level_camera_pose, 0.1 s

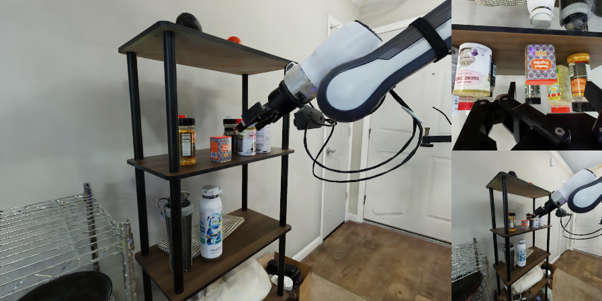R 63 39 636, -62 58 53, -65 0 -76, 88. Camera 145, 0 16 99, 100 0 0
R516510409438558553435500424088

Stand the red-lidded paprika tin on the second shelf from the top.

done
